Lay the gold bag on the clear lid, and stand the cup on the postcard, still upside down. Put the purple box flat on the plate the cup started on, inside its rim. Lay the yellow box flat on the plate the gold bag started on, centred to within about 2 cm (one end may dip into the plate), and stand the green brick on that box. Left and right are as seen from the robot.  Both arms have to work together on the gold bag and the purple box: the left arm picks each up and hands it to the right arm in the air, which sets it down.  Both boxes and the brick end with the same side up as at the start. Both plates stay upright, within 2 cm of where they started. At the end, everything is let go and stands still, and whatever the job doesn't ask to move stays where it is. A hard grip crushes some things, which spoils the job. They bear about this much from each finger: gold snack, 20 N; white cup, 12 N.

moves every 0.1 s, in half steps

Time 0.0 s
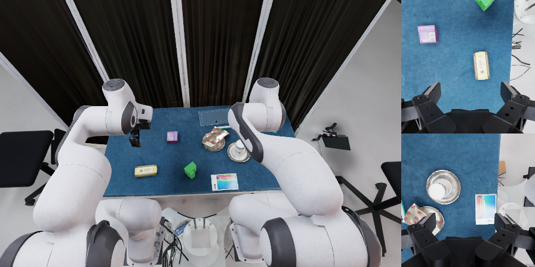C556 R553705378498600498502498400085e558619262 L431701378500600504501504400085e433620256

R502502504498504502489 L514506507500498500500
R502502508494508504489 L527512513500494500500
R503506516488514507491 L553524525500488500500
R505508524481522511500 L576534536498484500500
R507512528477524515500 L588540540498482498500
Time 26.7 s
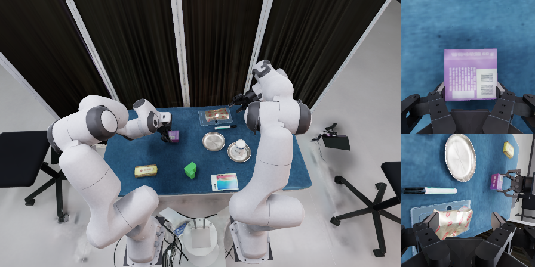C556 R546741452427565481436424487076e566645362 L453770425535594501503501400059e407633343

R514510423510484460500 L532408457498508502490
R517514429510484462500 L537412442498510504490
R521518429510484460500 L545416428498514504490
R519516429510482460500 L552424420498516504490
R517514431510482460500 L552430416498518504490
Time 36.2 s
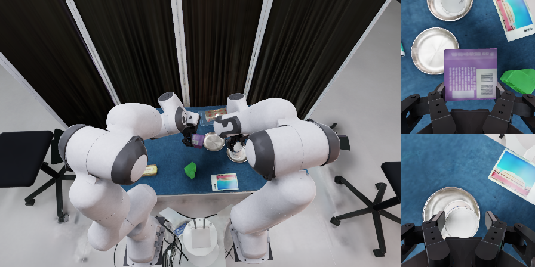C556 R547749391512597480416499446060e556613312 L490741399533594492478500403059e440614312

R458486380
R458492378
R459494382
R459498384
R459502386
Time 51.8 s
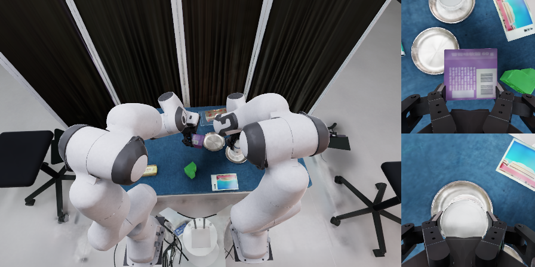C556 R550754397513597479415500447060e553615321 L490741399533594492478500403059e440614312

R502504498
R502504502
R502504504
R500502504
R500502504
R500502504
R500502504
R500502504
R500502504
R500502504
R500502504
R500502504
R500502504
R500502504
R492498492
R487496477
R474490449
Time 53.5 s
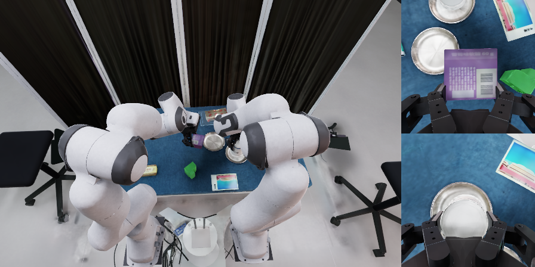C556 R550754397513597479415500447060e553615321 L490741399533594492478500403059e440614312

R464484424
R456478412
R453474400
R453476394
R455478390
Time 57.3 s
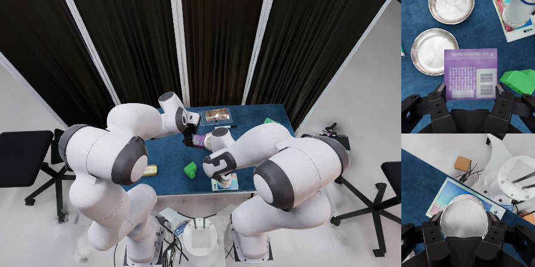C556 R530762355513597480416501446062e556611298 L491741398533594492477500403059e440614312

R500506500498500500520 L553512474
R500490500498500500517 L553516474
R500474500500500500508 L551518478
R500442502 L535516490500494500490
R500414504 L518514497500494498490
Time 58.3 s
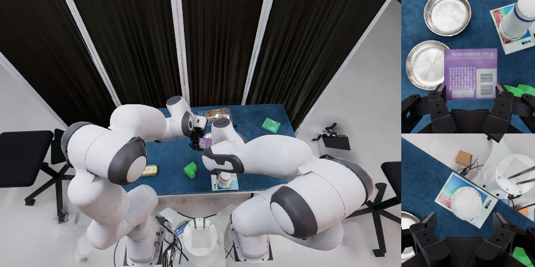C556 R528746359509599486419499442083e564613283 L499743394534594492477500403059e439614313

R482436543517462529500 L502506500
R480446547517460531500
R475456553519458531500
R473462557521458531500
R471464559521458531500
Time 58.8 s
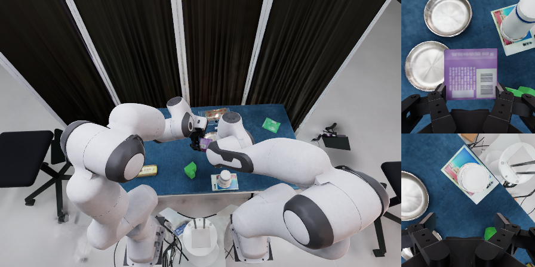C556 R524739368495600497433494426085e570615278 L500743394534594492478499402059e438614314

R471466561521458531500 L496498502
R471468563521458531500 L496498502
R471470565521458531500
R471476563521458531500
R473482559519462527500
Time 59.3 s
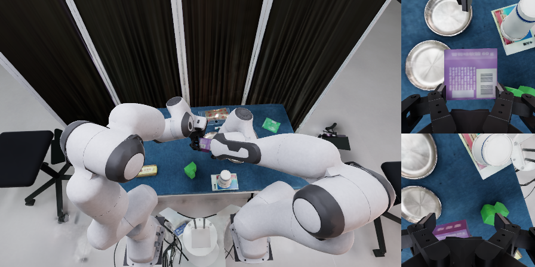C556 R518734379475596507453494412085e576615282 L499743394534594492478500402058e438614314

R480488551515468521500
R482492545511472515500
R484494539509476512500
R486496535510478510500
R491496532510480510500
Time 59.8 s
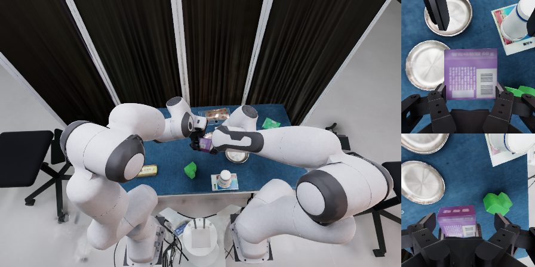C556 R514732386462592510468497405085e579615289 L499743394534594492478500402058e438614314

R493496530508482508500
R495496524506486506500
R495494524506486506500
R493494524508486506500
R493496522506488506500
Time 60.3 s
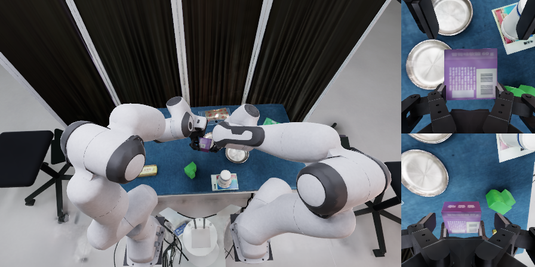C556 R513732389457590510474499403085e580615293 L499743394534594492478500402058e438614314

R495496516504490504500
R497498512504492502500
R500496510502494500500
R500496508502494500500
R500496508502494500500
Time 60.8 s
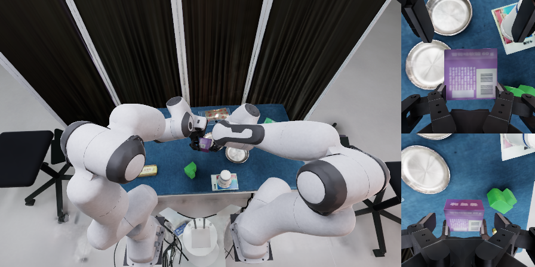C556 R512732390456589511476500403085e580615294 L499743394534594492478500402058e438614314

R500498506
R500498504
hold
hold
hold
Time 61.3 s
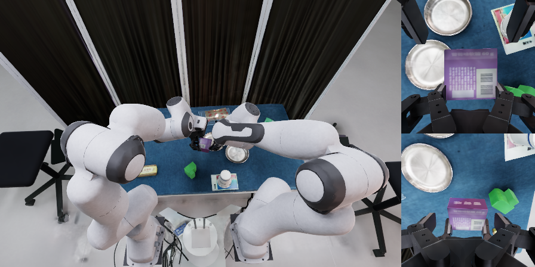C556 R512732391456589511478501403085e580615295 L499743394534594492478500402058e438614314

hold
hold
hold
hold
hold
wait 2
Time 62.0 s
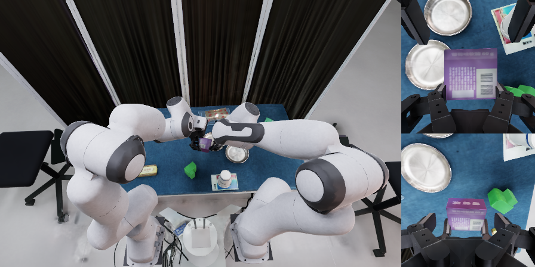C556 R512732391456589510478500402085e580615296 L499743394534594492478500402058e438614314

R490514504
R480530507
R469554513
R463574518
R473570517504502494500
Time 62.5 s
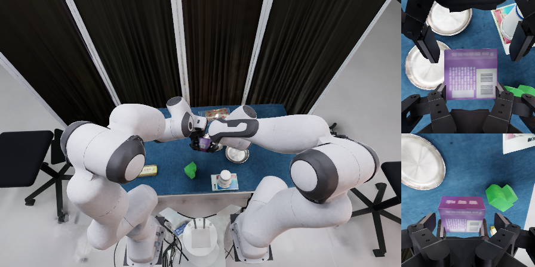C556 R507737390452588508478497402085e577614302 L499743394534594492478500402058e438614314

R487556515504502490500
R499534516506502490500
R505516516506502494500
R507506514506502496500
R508504510506502498500
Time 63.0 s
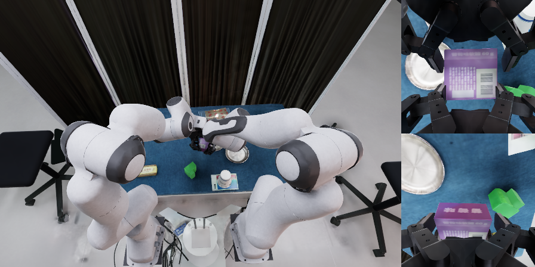C556 R506743392455589507478497402085e571613308 L499743394534594492478500402058e438614314

R506502508506502498500
R504504506
R502504502504502498460
R502504498502500498460
R502506496500500498463
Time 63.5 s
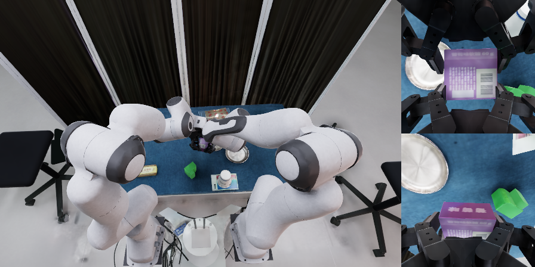C556 R506743393455589510478499402068e571613309 L499743394534594492478500402058e438614314

R502504496500500498472
R504502498500500498481
R506504498500500498485 L504500498
R506504498500500498485 L504500498
R506504498500500498485 L504500498
R506504498 L504500498
R506504498 L504500498
R506504498 L504500498
R506504498 L504500498
R506504498 L504498498500500500527
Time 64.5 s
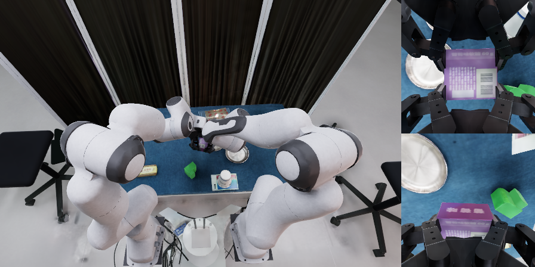C556 R506743392455589510478499402060e571613309 L499743394534594492478500403058e438614314

R506504498 L504498498500500500527
R506504498 L504496498500500500526
L500496500500500500518
R498494502 L484484503502498502509
R496492504 L472472507
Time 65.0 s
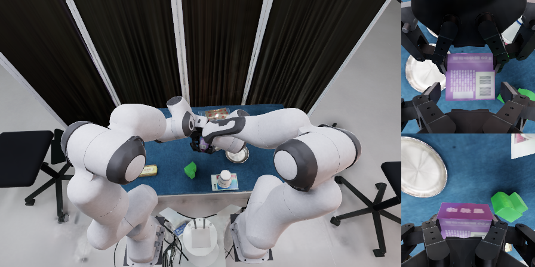C556 R507744392457590510477500403060e570613309 L501742393536593491478499402085e440614312

R504492504 L444458507
R514494505 L418448508504498508500
R516494505 L413454510506496510500
R536500506 L404468500508494510500
R554504505 L401484485506492510500
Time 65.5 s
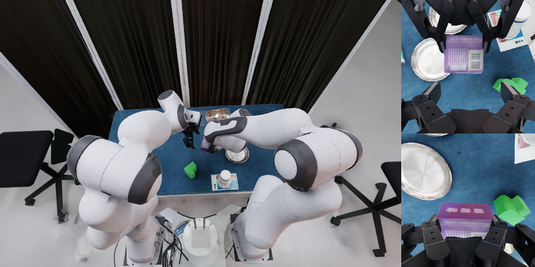C556 R511744394458590511477501403060e571613308 L492734394536593491479499402085e450614301

R568508503 L395500473506490510500
R580514502 L386516465504488510500
R584518498496498506490 L382524460504488510500
R584520498496498508490 L380528456502488510500
R558512495496496508490e514502497 L406522464502490508500
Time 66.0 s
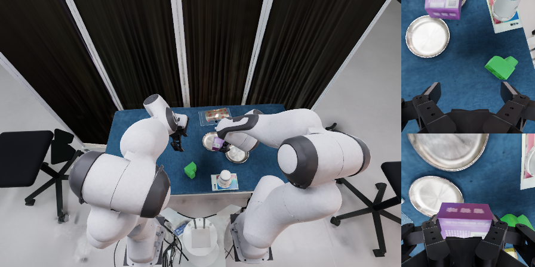C556 R527748396459590512476502403060e573614308 L475736390533594494486499401085e455615292

R556516497496496508490e506502504 L410526462502490508500
R558522499496496506490 L410530462502490508500
R568532503496498506490 L400536457502488508500
R552526504496498506490 L416530464504490506500
R552528508496498506490 L412534466504490506500
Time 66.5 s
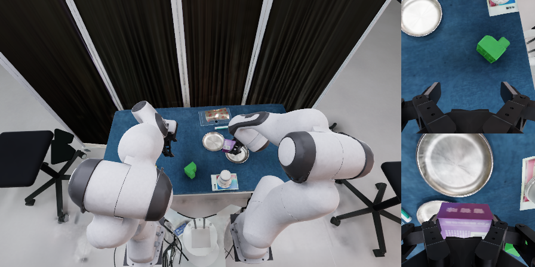C556 R540752396458590512477502403060e575614309 L464739385532594495491498400085e456615290

R551532512496498504490 L405538468504490508500
R559540515 L396542465504488510500
R545530514 L411536470504490508500
R539532518 L407540468504490508500
R531534519 L403544467504488508500
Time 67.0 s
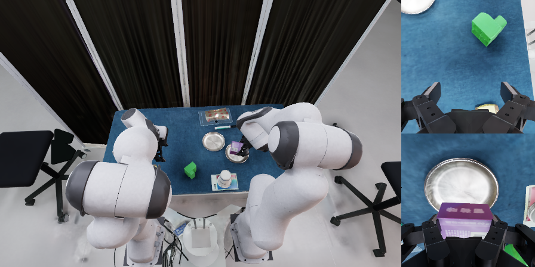C556 R552760397458590511478501403060e571615317 L451745381531595497497498400085e455615290

R527542517 L394550465504488510500
R515538513500500508490 L411542470502490508500
R498542508497502512490 L413548468502490506500
R486544507497504512490 L413554468500490506500
R482546507498504510490 L408562464500488506500
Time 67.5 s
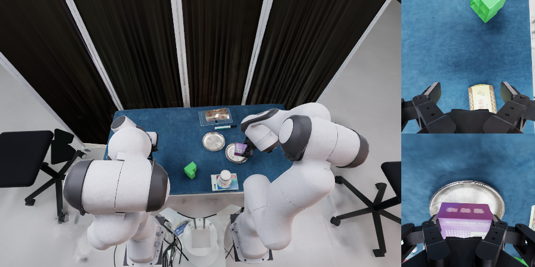C556 R557765397459591510480502402060e579618321 L439750377528596501502500400085e454614291

R480538509498504510490 L423554468500490504500
R480530507498504508490 L427554467498492504500
R482522507498504508490 L433550471498494504500
R484518505498504506490 L435548471498494504500
R486516505498504506490 L439546471498496504500
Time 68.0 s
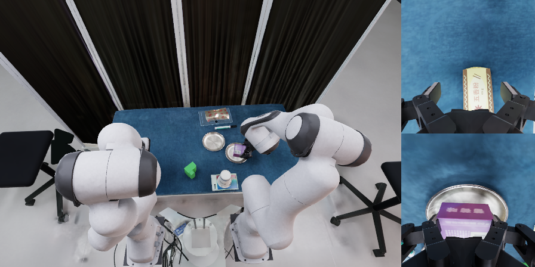C556 R557769398458590511480502402060e585622324 L428757374527596503509501400085e447613298

R486516503498504506490 L445542473
R486514503496504506490 L453538474498498504500
R486514503496504506490 L457534476
R486512503496504506490 L461530476
R486510503498504506490 L461530476496500506500
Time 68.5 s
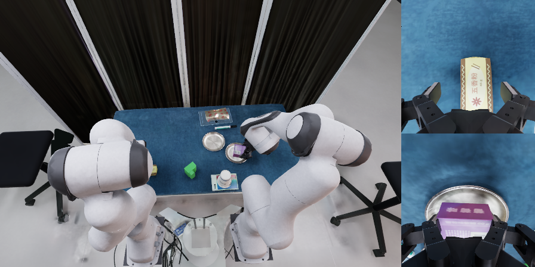C556 R556770398458590511479502402060e586622325 L423760372527596504512501401085e442613302

R486510503498504506490 L461528476496500506500
R488508503498502506490 L461530474496500506500
R492506504 L467526476
R496504504 L471524477
L475520479
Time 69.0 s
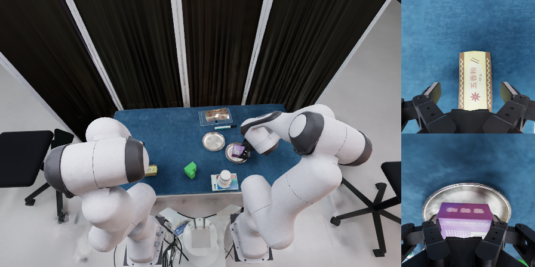C556 R555771398455589510478500402060e588624326 L421762372526596504513501401085e440613304

L477518479
L477518481
L477518481
L481516483
L489512487
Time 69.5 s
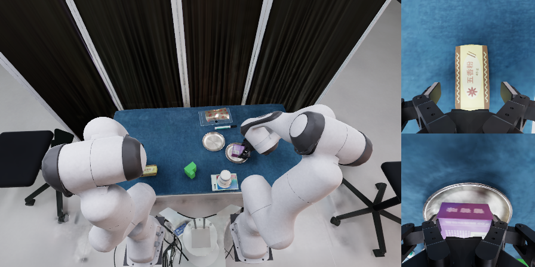C556 R555772398455589510478500402060e589624327 L418764370524597503512500401085e438613305

L496506494
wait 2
L500496502
L500496502
L500496502
L500496502
L500496502
L500496502
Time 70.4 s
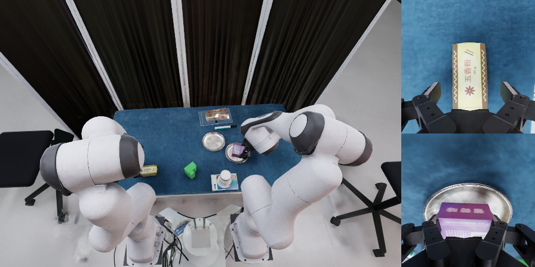C556 R555771399455589510478500402060e589624327 L418765369524597502512499401085e437613306

L500496502
L500496502
R498500496
R498500496
R498500496
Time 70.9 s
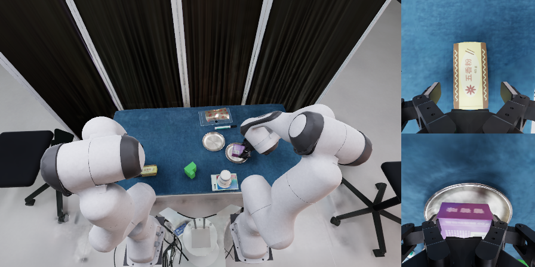C556 R555771399455589510478500402060e588624327 L417764369524597503512500401085e437613306

hold
L504500500
L504500498
L504500498
L504500498
R500502498 L508518502
R498506496 L510536504
R498506494500502500522 L516558507
R498506496500502500522 L520578505
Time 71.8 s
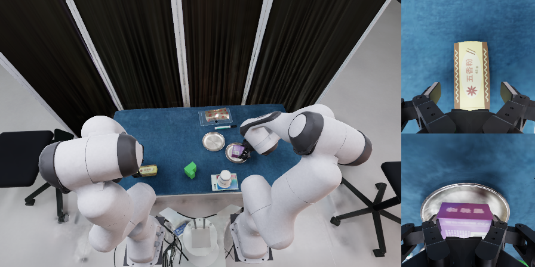C556 R555772398455589510479500402060e588624326 L418766370523597503511500401085e436613307

R500492498500502500522 L520574501
R502476500502502500514 L520562499498496496500
R506448504502502500505 L516542503500496496500
R512424503 L510524508
R514426501 L505514512
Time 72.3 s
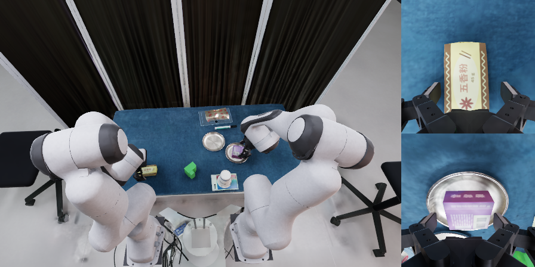C556 R554765399454588511477501403082e583620322 L420774368524597502511499401085e424615316

R532424503 L503508512
R544424510 L501508512
R549424518 L502508510
R563426529500498494500 L502508508
R570426537500496490500 L504508504
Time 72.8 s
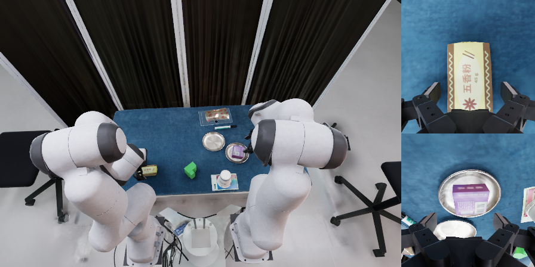C556 R561753399453588509476498403082e559614317 L420775369523597503512500401085e423615317

R560432541502494490500 L504506502
R546438540506496496500 L502504502500498498460
R536450536506496500500 L500500500500500498460
R523464525506496504500 L498498500500500500463
R513474517504496504500 L496498500500500500472
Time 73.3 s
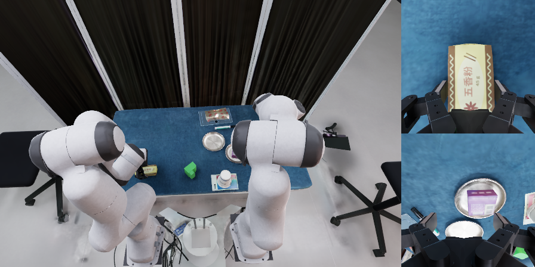C556 R569745404458590510476499403082e547615318 L421776370524597503512500401060e421616318

R506480510504496506500 L496498498500500500481
R504484508502496504500 L496498496500500500488
R504484510504496504500 L498484496500500500488
R504486510504496504500 L500470494500500500488
R504486510504496504500 L518448503
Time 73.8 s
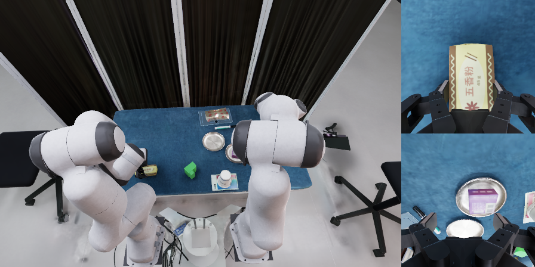C556 R569744405457590510476500403082e547615318 L421775370525597503513500401057e423616317

R502490506 L536428510
R500496504 L534432510
L549438518
L563448523498500506490
R496502500 L581456528
